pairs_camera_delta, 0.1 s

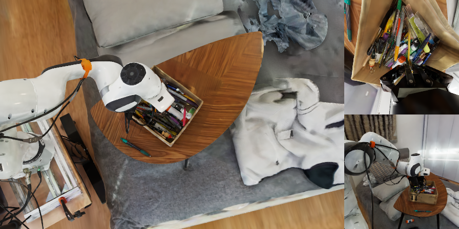R -20 -53 1251, 26 18 95, 5 -98 17, 5. Camera 1290, 0 -18 -98

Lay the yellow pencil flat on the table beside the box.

position x=+2 y=+0 z=+0 rotation rx=+0.0 ry=-0.5 rz=-0.4 grip=-5
